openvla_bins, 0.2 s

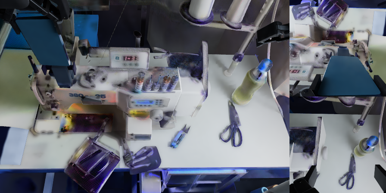R 329 -135 575, -8 8 99, 100 -2 8, 88. L -223 -141 484, -6 47 88, -100 2 -7, 79. Camera 825, 7 -55 -83

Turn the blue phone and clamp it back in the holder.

128 128 128 128 128 128 255 128 132 133 129 129 127 115
